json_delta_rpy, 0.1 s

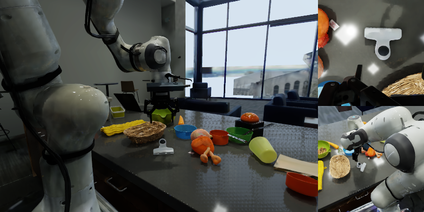R 394 30 126, 0 0 -100, -72 69 0, 88. Camera -131 -426 335, 73 65 -19, 66 -75 -3

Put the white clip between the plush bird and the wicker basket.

{"arm": {"position": {"x": -0.7, "y": -0.4, "z": 0.2}}}
